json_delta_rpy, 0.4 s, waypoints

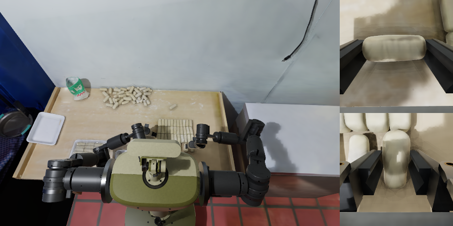R 329 -213 23, 31 0 -95, 1 -100 0, 31. L 419 104 24, 33 -8 -94, -21 -98 1, 64. Camera -168 -37 1218, 54 -1 -84, 2 -100 2

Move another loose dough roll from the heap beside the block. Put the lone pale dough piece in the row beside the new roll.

{"right": {"position": {"x": -0.3, "y": 14.0, "z": -2.0}, "rotation": {"roll": 0.7, "pitch": 0.2, "yaw": 0.6}, "grip": 0.49}, "left": {"position": {"x": 0.0, "y": 0.0, "z": -12.0}, "rotation": {"roll": 0.1, "pitch": 0.0, "yaw": -0.3}, "grip": 1.00}}
